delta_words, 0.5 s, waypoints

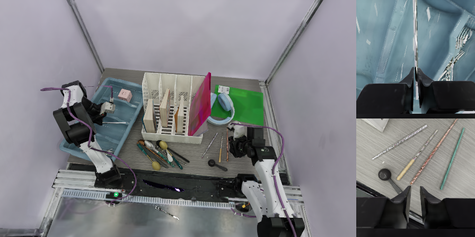R 285 863 342, -27 81 53, 89 0 45, 19. L -399 874 493, 43 90 -7, 11 -13 -99, 5. Camera 978, 1 86 51, 100 -2 0

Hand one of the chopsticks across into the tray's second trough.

R right 64 down 11 away 17 tipnear 4 cw 12 tipright 3 open 1 L left 11 down 64 near 5 tipnear 8 cw 3 tipright 2 close 5
